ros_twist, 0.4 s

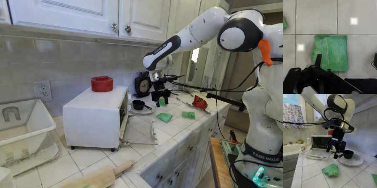R 465 -172 93, -35 20 -91, 45 89 3, 88. Camera 348 647 435, 29 -90 -31, -94 -33 6

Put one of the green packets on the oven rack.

twist: {linear: {x: 0.010, y: -0.035, z: -0.006}, angular: {x: 0.02, y: 0.05, z: 0.01}}
gripper: {position: 0.088}
